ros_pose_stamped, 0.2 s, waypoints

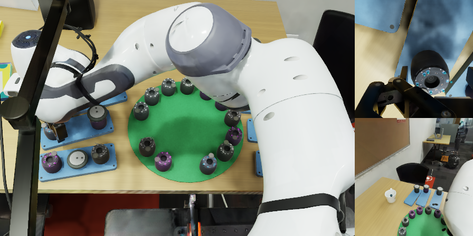R 466 478 45, -9 7 -99, -81 -58 4, 82. Camera -12 202 877, 53 -10 -84, -5 -100 9
pose: {position: {x: 0.4664, y: 0.4777, z: 0.0449}, orientation: {x: -0.888, y: 0.456, z: 0.057, w: 0.008}}
gripper: {position: 0.0817}

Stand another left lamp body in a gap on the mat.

pose: {position: {x: 0.4729, y: 0.4842, z: 0.0322}, orientation: {x: -0.889, y: 0.455, z: 0.046, w: 0.022}}
gripper: {position: 0.0819}
